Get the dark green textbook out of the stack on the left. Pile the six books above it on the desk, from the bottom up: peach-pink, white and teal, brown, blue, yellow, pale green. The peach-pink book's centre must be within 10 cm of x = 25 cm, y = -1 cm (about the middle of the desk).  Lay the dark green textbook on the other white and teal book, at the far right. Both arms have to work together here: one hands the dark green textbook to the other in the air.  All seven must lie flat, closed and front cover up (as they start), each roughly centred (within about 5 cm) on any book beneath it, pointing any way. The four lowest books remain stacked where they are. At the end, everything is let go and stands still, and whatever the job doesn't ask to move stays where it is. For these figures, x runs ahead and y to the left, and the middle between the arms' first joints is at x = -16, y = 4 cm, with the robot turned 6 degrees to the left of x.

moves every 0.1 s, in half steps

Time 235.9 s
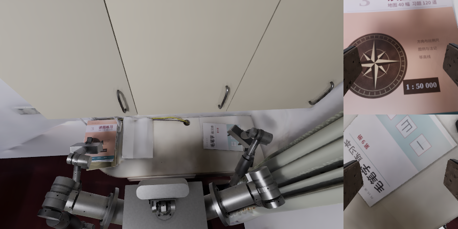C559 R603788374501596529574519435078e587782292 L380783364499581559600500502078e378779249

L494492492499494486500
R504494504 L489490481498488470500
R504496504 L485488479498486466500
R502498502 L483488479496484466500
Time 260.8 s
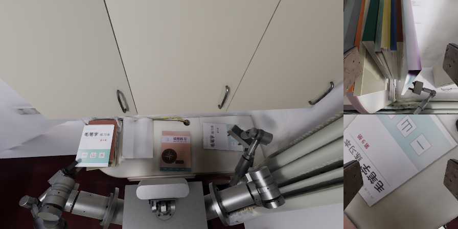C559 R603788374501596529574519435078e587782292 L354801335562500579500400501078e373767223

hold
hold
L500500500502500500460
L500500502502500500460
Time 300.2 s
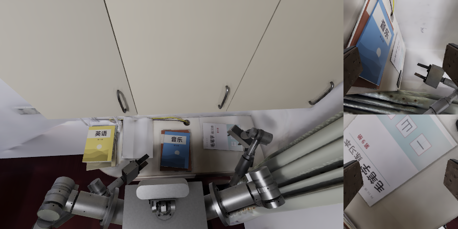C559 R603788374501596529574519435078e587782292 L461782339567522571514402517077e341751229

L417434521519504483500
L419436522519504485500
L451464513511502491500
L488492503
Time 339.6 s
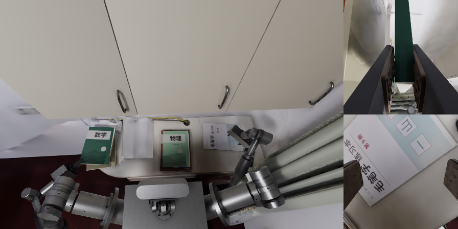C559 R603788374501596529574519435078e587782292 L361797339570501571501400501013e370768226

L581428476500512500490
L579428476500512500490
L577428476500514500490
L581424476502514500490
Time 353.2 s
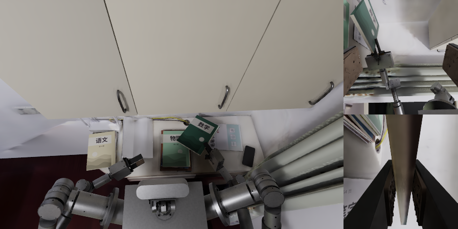C559 R562796369462516591493401515012e593752215 L460755330586500552501400499077e360745207

R741588559486554497490e464532532
R695566531490544499490e472524527
R624540511494528500490e483514517
R544514502498510500490e494504506
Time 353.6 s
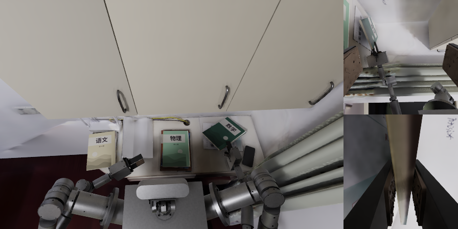C559 R599808376488523597497403523012e588757220 L460755330586500552501400499077e360745207

R506500500
hold
hold
hold
hold
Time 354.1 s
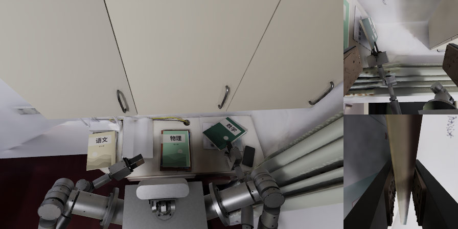C559 R599808376489523597498403523012e589757220 L460755330586500552501400499077e360745207

R500504504492500498540
R500510506484500497540
R498510506482498493540
R500508506484498493530
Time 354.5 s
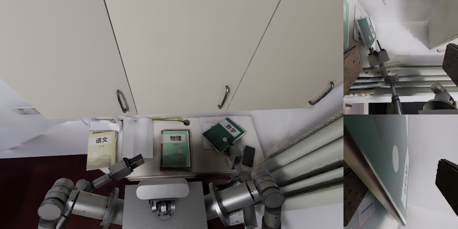C559 R598810377488533594497406533068e594757220 L460755330586500552501400499077e360745207

R502510506484498491516
R502510506482500495500
R500510506482500497500
R502508506482502497500
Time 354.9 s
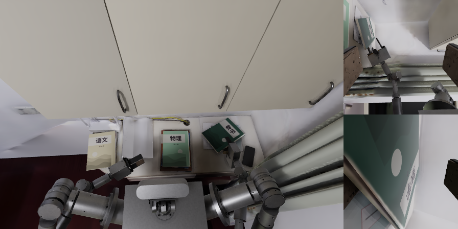C559 R597812378488545588495411545079e579760225 L460755330586500552501400499077e360745207

R502502494490502497500e502500500
R503500478e540484470
R502500472
R510500470
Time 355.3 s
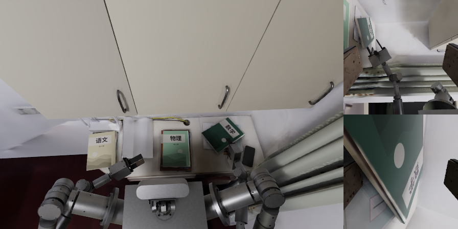C559 R598811374490548587495412547079e581758222 L460755330586500552501400499077e360745207

R506500470
R504500470
R503502474e530476474
R506482466e528466465
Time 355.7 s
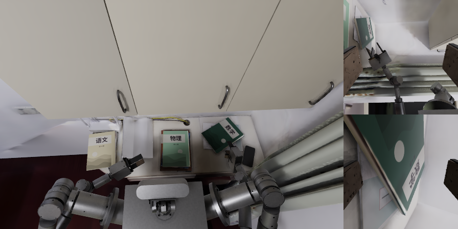C559 R599810368490547588495412547079e586752216 L460755330586500552501400499077e360745207

R506462456
R508446460508500500500
R506434466516500501500
R506434466516498501500
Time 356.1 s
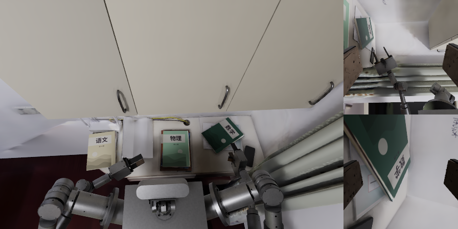C559 R600797361490540591495408539079e596740207 L460755330586500552501400499077e360745207

R506434468516498503500
R503464480508500500500e581444484
R502494492e512486497
R498500500
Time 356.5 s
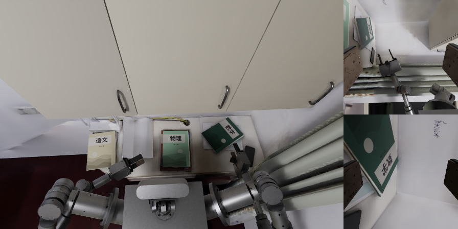C559 R600790358489534593495406534079e611730203 L460755330586500552501400499077e360745207

hold
hold
hold
hold
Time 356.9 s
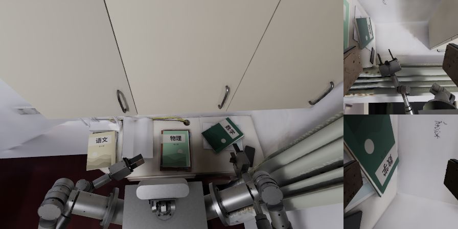C559 R600790358489535593496406534079e610730203 L460755330586500552501400499077e360745207

hold
hold
hold
hold
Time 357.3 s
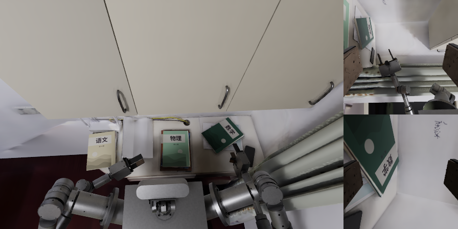C559 R600790358489535593495406534079e610730203 L460755330586500552501400499077e360745207

hold
hold
hold
hold
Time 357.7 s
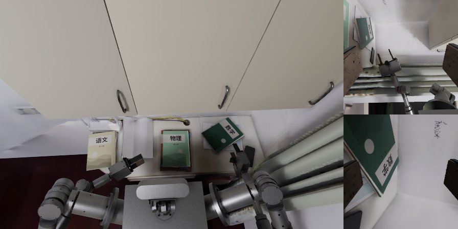C559 R600790358489535593495406534079e610730203 L460755330586500552501400499077e360745207

hold
hold
hold
hold
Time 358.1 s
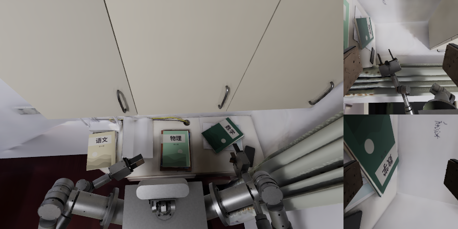C559 R600790358489535593495406534079e610730203 L460755330586500552501400499077e360745207

done
